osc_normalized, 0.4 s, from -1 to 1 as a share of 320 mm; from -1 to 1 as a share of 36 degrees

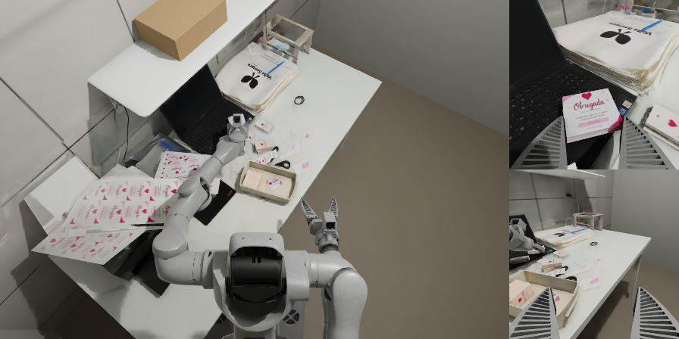R 335 -250 204, 92 2 -38, 2 -100 -1, 119. L 819 103 46, 77 5 -64, 6 -100 -1, 81. Camera -138 2 1374, 46 1 -89, 2 -100 0

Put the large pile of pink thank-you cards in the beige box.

[0.000, 0.000, 0.000, 0.000, 0.000, 0.000, -0.98, -0.002, 0.000, 0.054, 0.000, 0.000, 0.000, 0.03]
